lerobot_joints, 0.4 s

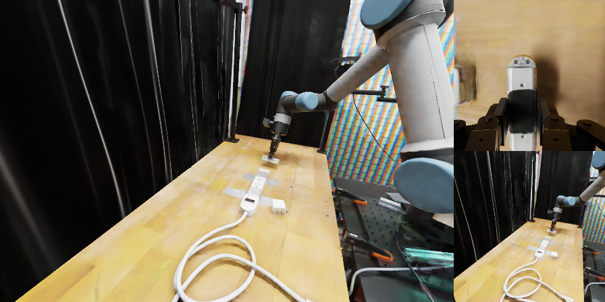R joints -229 -60 106 -120 -70 -51, 508 -249 57, 10 42 -90, 2 -91 -42, 22. Camera 411 588 423, 33 -85 -40, -92 -38 4
{"j1.pos": -229.0, "j2.pos": -59.8, "j3.pos": 105.5, "j4.pos": -120.2, "j5.pos": -69.7, "j6.pos": -51.4, "grip.pos": 26}

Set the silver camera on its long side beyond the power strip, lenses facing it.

{"j1.pos": -229.4, "j2.pos": -53.1, "j3.pos": 95.1, "j4.pos": -103.5, "j5.pos": -65.3, "j6.pos": -58.7, "grip.pos": 0}
